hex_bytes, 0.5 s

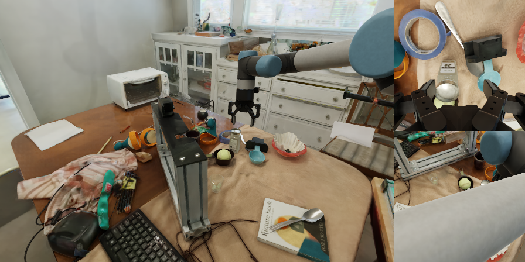R 200 440 796, -1 98 -20, 90 -8 -43, 72. Camera 579, -1 51 86, 100 2 0

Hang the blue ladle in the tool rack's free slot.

8D7A117F485E552683278
